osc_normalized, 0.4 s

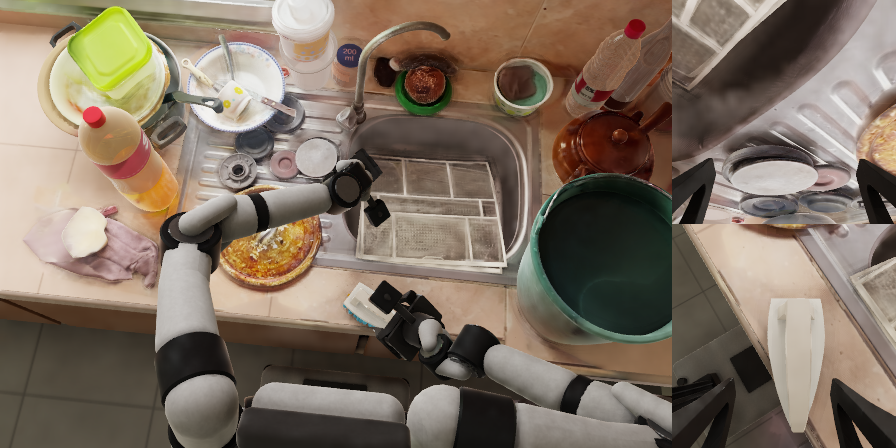R 215 -94 120, 32 49 -81, 84 -54 0, 60. L 507 17 49, 25 25 -93, -71 71 0, 89. Camera 3 -10 1225, 33 2 -94, 8 -100 0

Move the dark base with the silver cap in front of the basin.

[0.000, 0.000, 0.000, 0.001, 0.004, 0.001, -0.34, 0.220, -0.005, -0.149, 0.001, 0.000, 0.278, -0.98]
